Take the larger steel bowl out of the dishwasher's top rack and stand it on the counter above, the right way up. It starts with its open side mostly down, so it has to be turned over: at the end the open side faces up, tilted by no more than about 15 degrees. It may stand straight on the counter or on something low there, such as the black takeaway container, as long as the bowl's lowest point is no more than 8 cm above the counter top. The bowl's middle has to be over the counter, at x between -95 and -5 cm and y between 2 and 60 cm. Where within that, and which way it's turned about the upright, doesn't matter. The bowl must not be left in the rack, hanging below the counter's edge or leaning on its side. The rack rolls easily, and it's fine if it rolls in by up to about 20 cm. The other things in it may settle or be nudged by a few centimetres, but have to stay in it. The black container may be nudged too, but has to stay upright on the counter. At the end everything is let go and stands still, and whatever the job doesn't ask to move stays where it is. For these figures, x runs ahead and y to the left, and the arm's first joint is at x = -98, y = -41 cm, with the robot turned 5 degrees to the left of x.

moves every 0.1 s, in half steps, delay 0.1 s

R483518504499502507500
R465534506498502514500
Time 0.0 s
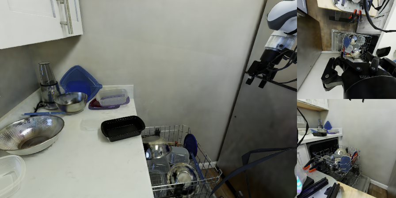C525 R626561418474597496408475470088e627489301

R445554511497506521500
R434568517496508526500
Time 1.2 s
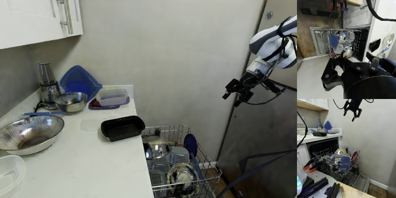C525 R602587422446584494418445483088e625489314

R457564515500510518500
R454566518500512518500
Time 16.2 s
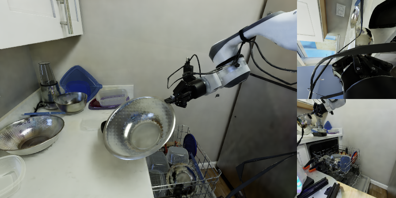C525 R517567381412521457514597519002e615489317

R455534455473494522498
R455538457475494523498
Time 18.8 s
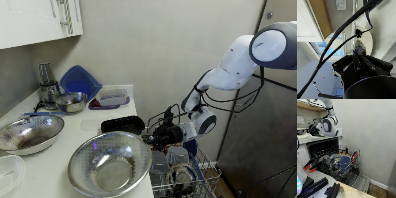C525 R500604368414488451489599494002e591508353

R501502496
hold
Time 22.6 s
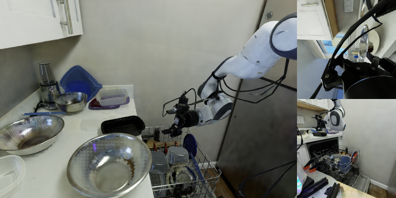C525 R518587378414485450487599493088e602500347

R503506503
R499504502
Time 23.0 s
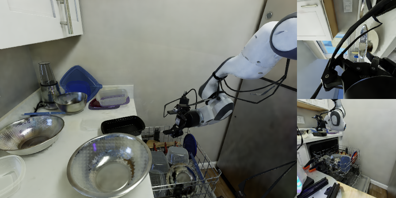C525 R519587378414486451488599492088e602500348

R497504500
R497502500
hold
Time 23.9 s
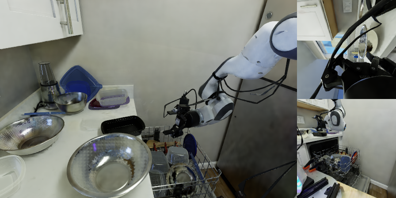C525 R519587378414486451488599493088e602500347

hold
hold
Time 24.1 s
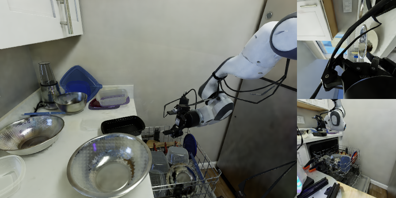C525 R519587378414486451488599493088e602500347

hold
hold
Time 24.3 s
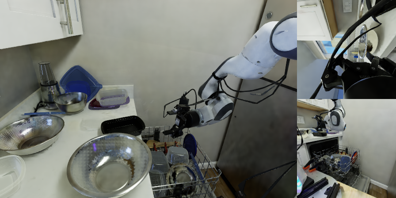C525 R519587378414486451488599493088e602500347

hold
hold
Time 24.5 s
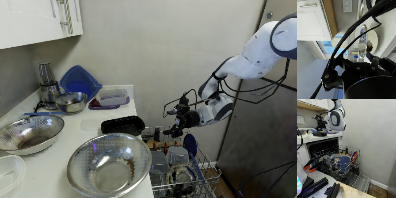C525 R519587378414486451488599493088e602500347

done
